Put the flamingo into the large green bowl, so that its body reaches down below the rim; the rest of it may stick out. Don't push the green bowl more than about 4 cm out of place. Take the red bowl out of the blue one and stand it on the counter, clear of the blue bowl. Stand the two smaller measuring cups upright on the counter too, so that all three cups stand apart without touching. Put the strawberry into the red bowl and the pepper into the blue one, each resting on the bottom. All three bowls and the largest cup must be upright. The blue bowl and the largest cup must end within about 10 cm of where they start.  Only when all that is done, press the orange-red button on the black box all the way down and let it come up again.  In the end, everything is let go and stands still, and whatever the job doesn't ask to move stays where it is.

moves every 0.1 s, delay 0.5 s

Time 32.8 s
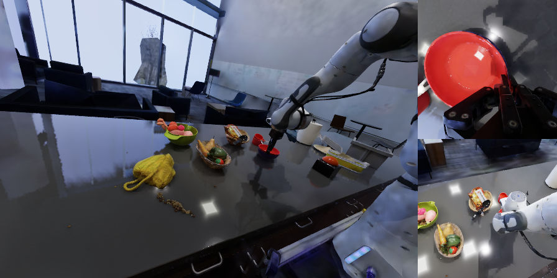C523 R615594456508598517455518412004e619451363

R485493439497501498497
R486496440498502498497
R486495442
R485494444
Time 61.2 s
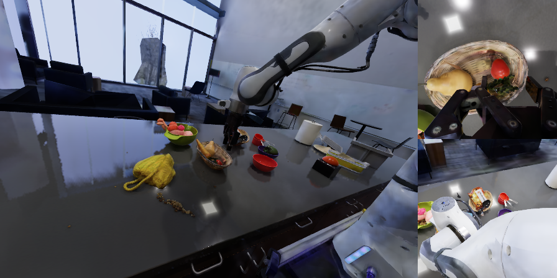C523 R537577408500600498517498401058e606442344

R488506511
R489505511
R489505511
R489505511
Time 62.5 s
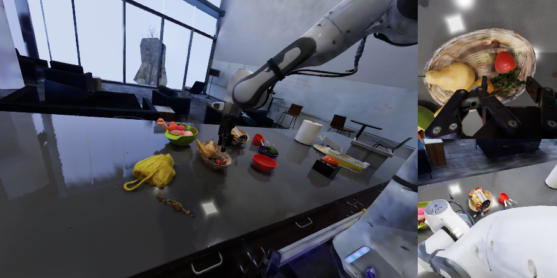C523 R531581409500600500517500401058e603445347

R502498498
R502498498
R502498499
R503498499
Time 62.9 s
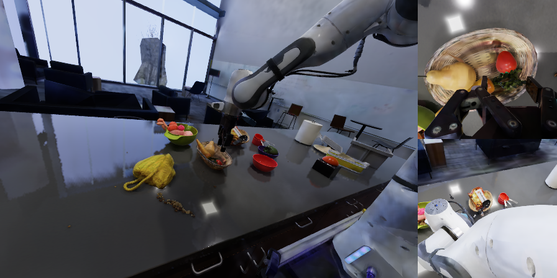C523 R531581409500600500517500401058e603445348

R503498499
R502498499
R502498498
R502499498
R503500498
R502500498
R502500498
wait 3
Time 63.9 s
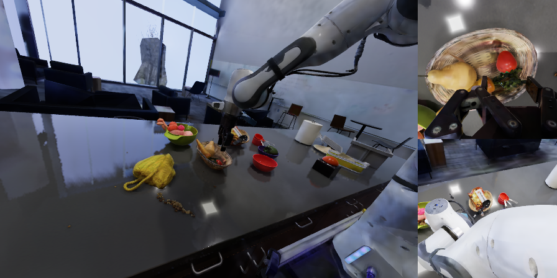C523 R531580409500600500517500401058e603445347

hold
hold
R501510498
R503520496
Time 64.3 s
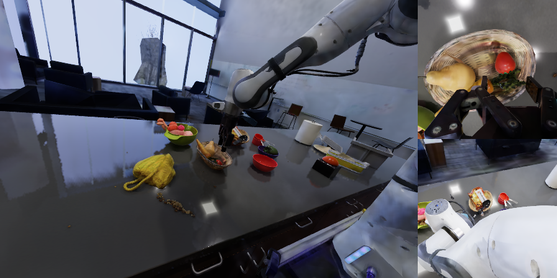C523 R532580409500600500517500401058e603445347

R504532496
R503540497
R500535500
R498535503
R496532505
R495529505
R495527505
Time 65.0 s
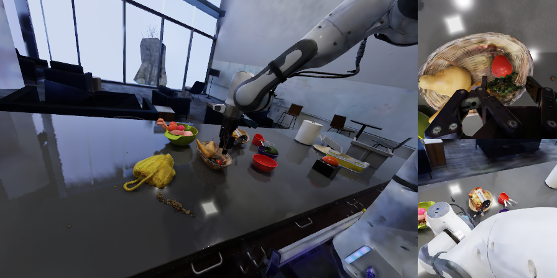C523 R533584407501600500518499402058e603445348

R494525505
R494522506
R494520506
R493518507
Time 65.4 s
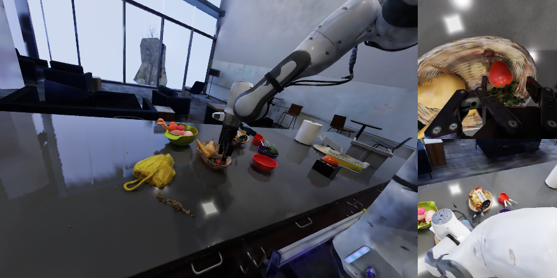C523 R535593406501600499518499402058e600448351

R493518507
R492518506
R492517506
R492515506
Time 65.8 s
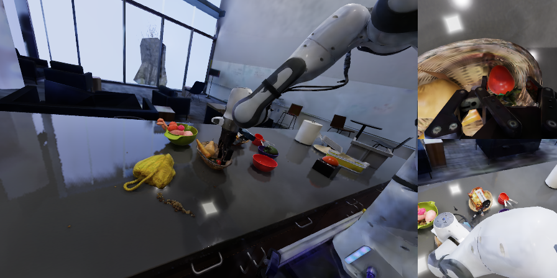C523 R535597405500600499518499402058e599450353

R492512507
R492511507
R492510507
R493509506501501500460
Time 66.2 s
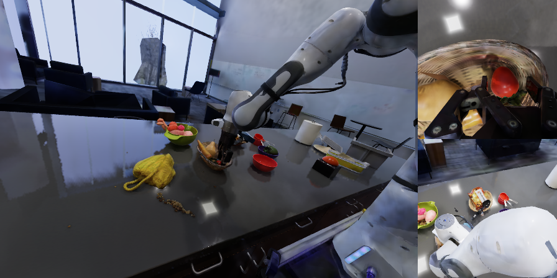C523 R535599406500600499518499402058e598452355

R495507505501501500460
R497503503501500500460
R499500502500500500460
R501499500500500500460
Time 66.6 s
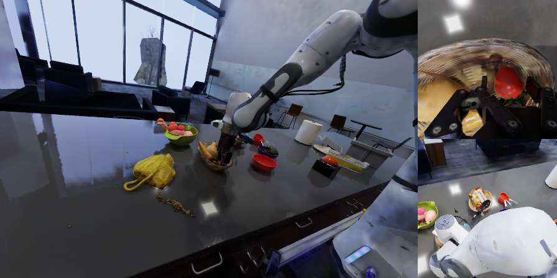C523 R535601406500600499518499402058e597453355

R501500499500500500462
R502500499500500500462
R502499499500500500462
R502499499
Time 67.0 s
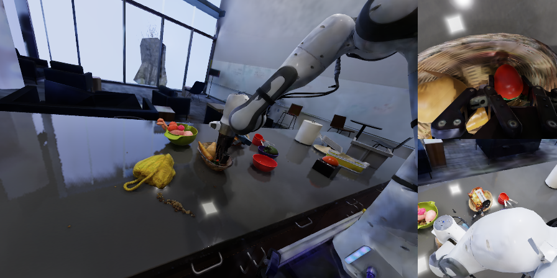C523 R533603407500600500517500401039e595454356

R502499499
R502500499
R502499499
R502499499
R502499499
R502499499
R502499499
R502499499
R502499499
R502499499
R502499499
R502488499
R502477499
R501457499
R500440498
R506429498498508499490
R512424497498515499490
R524435500497519500490
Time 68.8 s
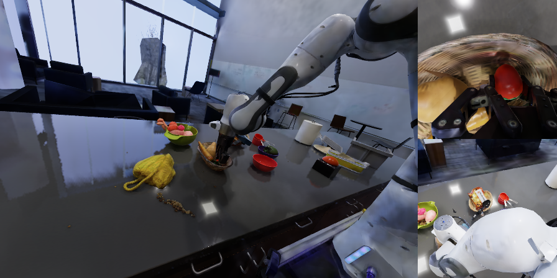C523 R533603408500600501517501401038e596454356

R532448501497520500490
R540466504497519500490
R543480505497518499490
R544489506497516500490
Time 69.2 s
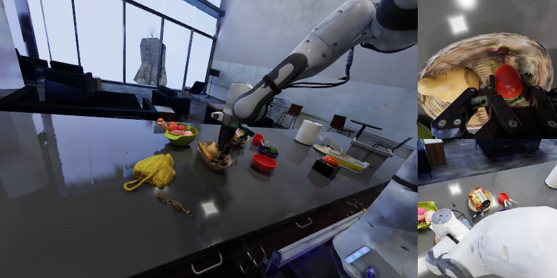C523 R533589410500600502513502401038e600448351

R542493506497515500490
R541494507497515500490
R539493509498515501490
R538492510498514501490
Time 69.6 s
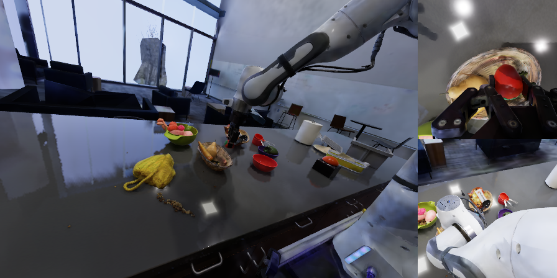C523 R542575413500600503495503400038e608441343

R537492511499514502490
R537492511499514502490
R536493511499514502490
R536494512499514502490
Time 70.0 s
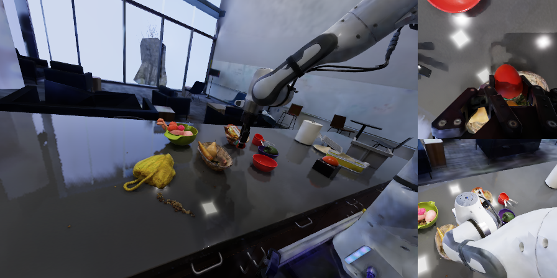C523 R557575417501600502480502402038e613439341

R535494513500515502490
R535497514500515502490
R534499514500515503490
R533504514500515503490
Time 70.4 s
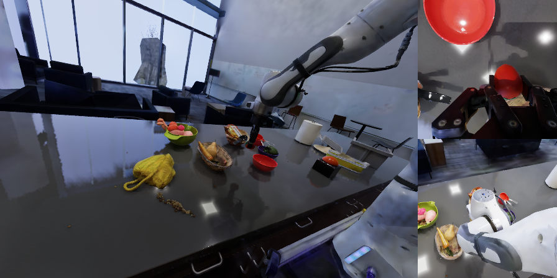C523 R570575421502600501467501406038e616438340

R531508514500515503490
R520507510500511502490
R515511510500510502490
R510514510500509502490
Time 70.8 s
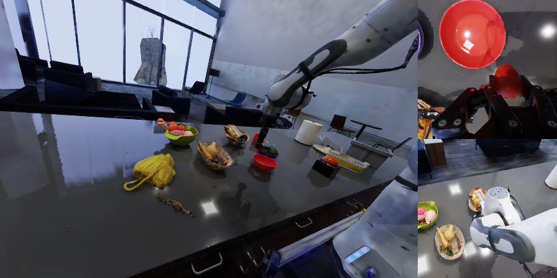C523 R583575425503600500454501411038e619437340

R509516510500509502490
R507515510500508502490
R505514510500507502490
R502512509500506502490
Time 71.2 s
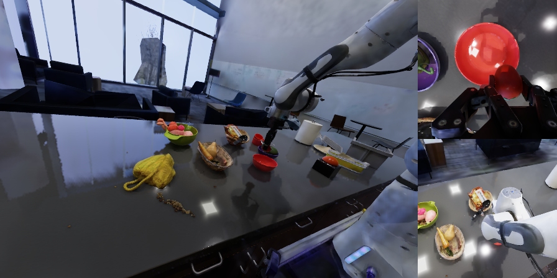C523 R595577428502600500443501418038e621437341

R501510509499505502490
R500509508499504502490
R500508509500504502490
R500508510500504502490
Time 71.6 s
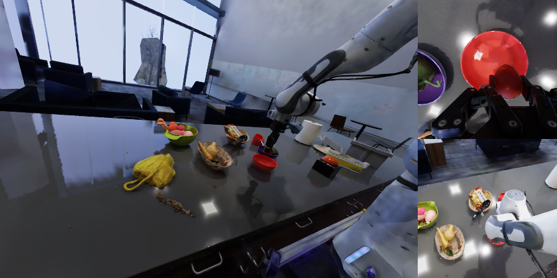C523 R599580429502600500437502423038e622438343

R499508510500504502490
R497506509500503501490
R496504508
R494502508
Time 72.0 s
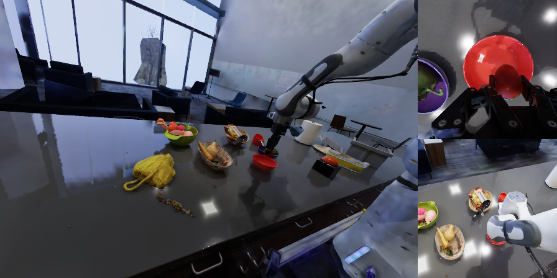C523 R601583429502600500434501425038e621439346

R494501508
R494501508
R494501508
R494501508
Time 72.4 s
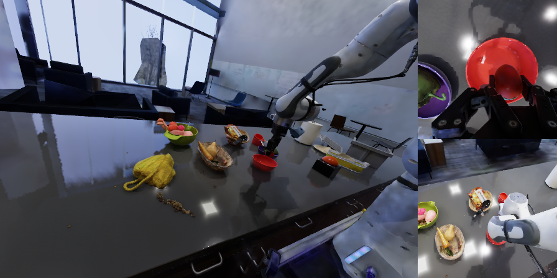C523 R603585430502600500432501427038e621440347

R495501507
R495502505
R496501502
R497501500
R499499498
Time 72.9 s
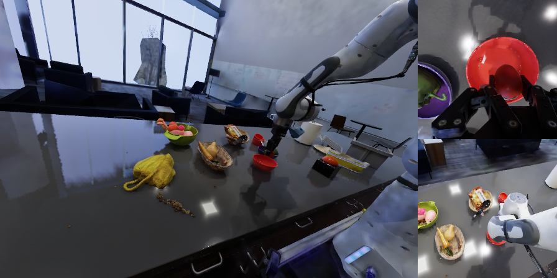C523 R603585430501600500431501427038e621440347

R500499498
R501498498
R501498498
R501498498
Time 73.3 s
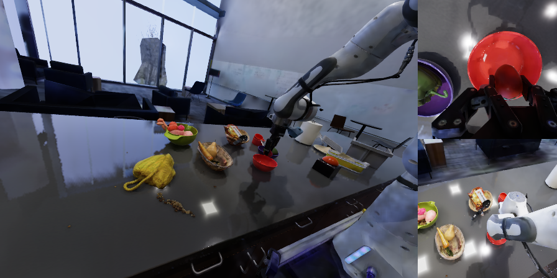C523 R602586432501600501431501428038e621441349

R501498498
R501498498
R501498498
R501498498
R501498498
R501498498
R501498498
R501498498
R501499498
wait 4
R501510498
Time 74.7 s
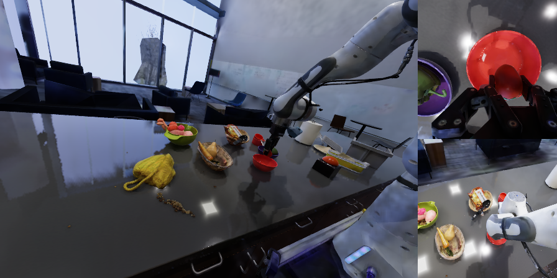C523 R601586432501600500431501428038e620441349

R502520497
R502530498
R501536502
R500536505
R499534507
R498529508
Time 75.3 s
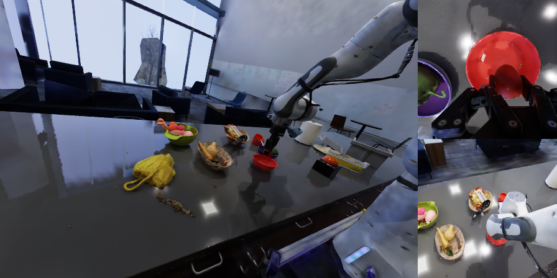C523 R601586431501600500431500428038e620441349

R497525509
R497521510
R497517511
R497516511
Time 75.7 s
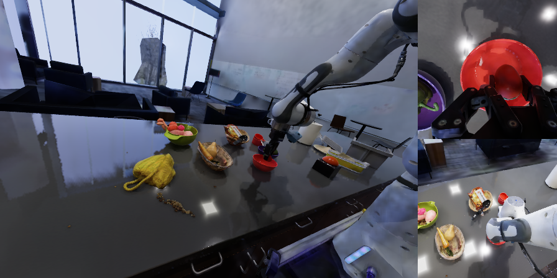C523 R602593429501600498431499428038e619443352

R496516512
R496517512
R496517512
R497515512
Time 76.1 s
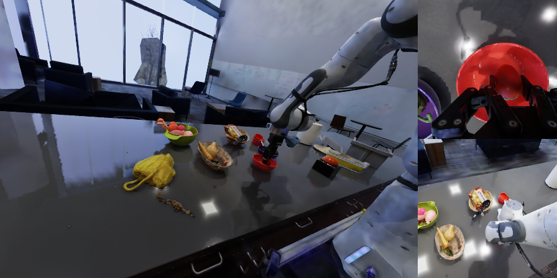C523 R603598428501600498431499428038e618445356

R497513512
R497511512502500501524
R497510513502500501524
R496509513503500501524
